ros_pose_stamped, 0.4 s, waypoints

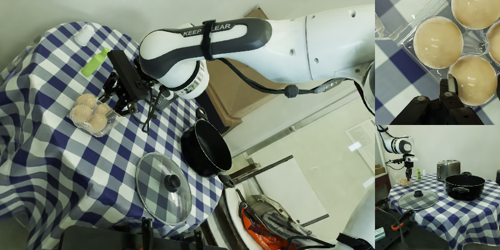R 511 245 49, -7 12 -99, 82 58 1, 43. Camera 6 495 508, 63 -63 -45, -14 -67 73
pose: {position: {x: 0.5107, y: 0.2445, z: 0.0487}, orientation: {x: -0.457, y: -0.887, z: -0.035, w: 0.060}}
gripper: {position: 0.0425}

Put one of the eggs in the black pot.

pose: {position: {x: 0.5139, y: 0.2355, z: 0.0986}, orientation: {x: -0.458, y: -0.886, z: -0.032, w: 0.062}}
gripper: {position: 0.0296}
